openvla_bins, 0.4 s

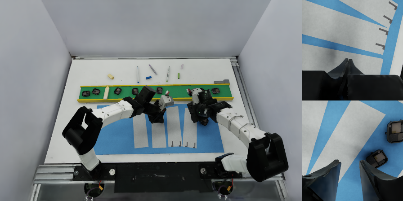R 237 87 976, -18 6 98, 93 -33 19, 29. L 59 104 954, 76 33 56, 24 66 -71, 0. Camera 962, -1 -52 -86

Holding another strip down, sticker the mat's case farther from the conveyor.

96 162 119 143 136 148 47 128 128 128 128 128 128 0
